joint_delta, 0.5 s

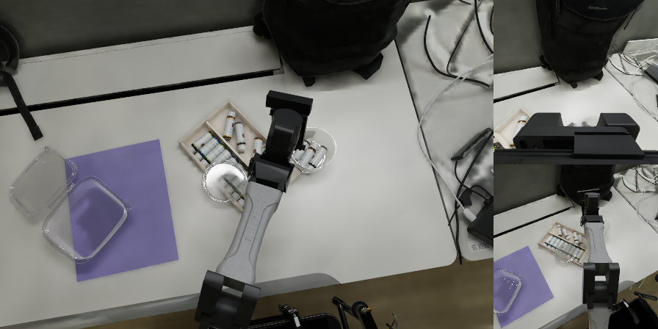R joints -29 149 133 -17 3 -8, 590 -339 146, 72 -45 -54, -45 -88 14, 19. Camera 251 -164 1089, 27 -5 -96, -18 -98 0

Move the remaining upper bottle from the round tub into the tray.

R524504469493343449496
